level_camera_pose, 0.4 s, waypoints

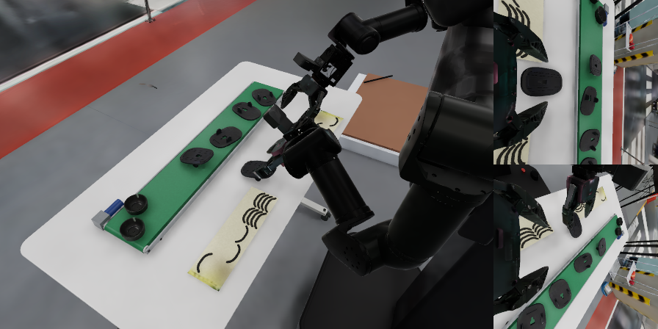R 129 695 880, -60 77 -23, -37 -1 93, 96. L 35 755 737, -58 75 32, 49 0 87, 96. Camera 799, 0 72 70, 100 0 0
R532674470440577477463499593096 L509689434442575532549500587096

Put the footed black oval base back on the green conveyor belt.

L507692435442575532549500587096
